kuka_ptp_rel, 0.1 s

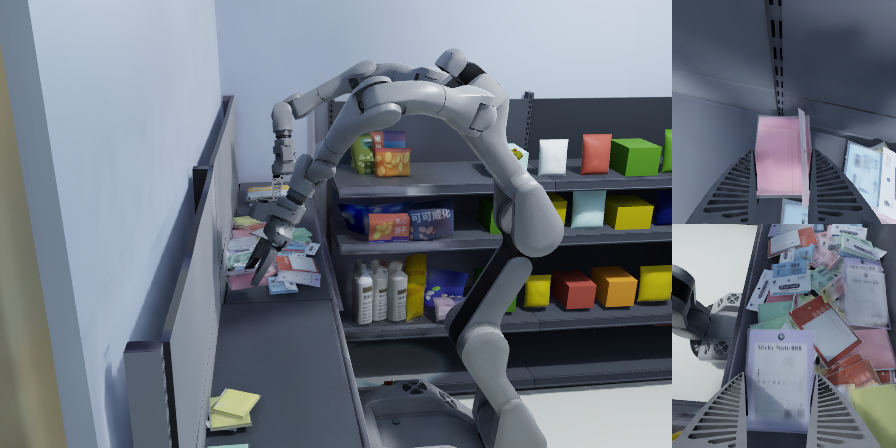R joints 56 -64 -135 -68 39 17 70, 493 -359 92, -5 40 -91, 100 9 -2, 86. L joints -61 32 141 -110 -157 -16 50, 611 181 72, 51 14 -85, 27 -96 0, 73. Camera 530 1853 827, -9 -94 -34, -100 9 0

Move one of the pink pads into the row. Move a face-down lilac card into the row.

R: PTP_REL {A1 1.71, A2 -0.47, A3 -0.45, A4 -4.97, A5 0.82, A6 -5.75, A7 -2.69}
R: GRIP(81.0)
L: PTP_REL {A1 -1.36, A2 2.50, A3 2.02, A4 -0.54, A5 1.72, A6 1.67, A7 -2.00}
L: GRIP(67.3)
